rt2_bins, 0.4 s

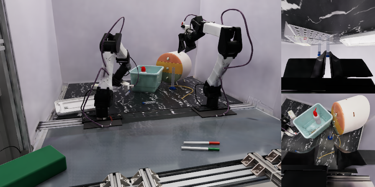R 323 -246 300, 82 31 -49, 35 -94 -1, 58. L 376 267 74, 19 53 -82, -94 34 0, 11. Camera -997 335 456, 93 -21 -31, -22 -98 0

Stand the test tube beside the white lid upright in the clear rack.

0 128 128 128 128 128 128 90 128 128 129 129 128 128 187
